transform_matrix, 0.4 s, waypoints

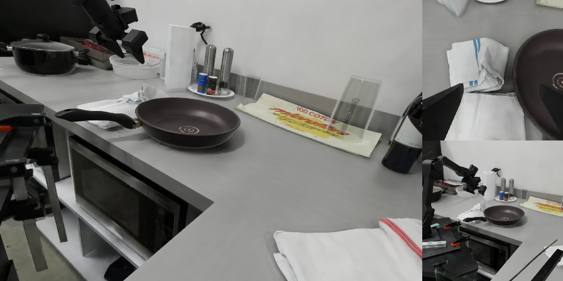R 426 265 186, 56 34 -76, 52 -85 0, 85. Camera 316 -527 309, 42 80 -43, 90 -41 14
matrix: 0.645 0.524 0.556 0.426 0.399 -0.851 0.341 0.265 0.652 0.002 -0.758 0.186; gripper: 0.085

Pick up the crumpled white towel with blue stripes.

matrix: 0.620 0.594 0.513 0.441 0.454 -0.804 0.383 0.306 0.640 -0.005 -0.768 0.156
